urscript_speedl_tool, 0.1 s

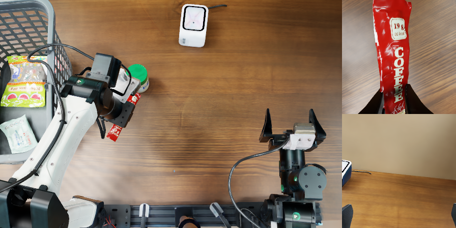R 297 704 219, 7 -1 100, 98 -17 -7, 101. L -140 773 240, 15 98 11, 89 -9 -46, 18. Camera 904, -1 95 30, 100 1 0

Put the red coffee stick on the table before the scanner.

speedl(in_tool([0.000, 0.000, 0.000, 0.00, 0.00, 0.00]), a=5) # right
rq_move(0) # right
speedl(in_tool([-0.018, 0.005, 0.135, -0.08, -0.13, 0.00]), a=5) # left
rq_move(221) # left
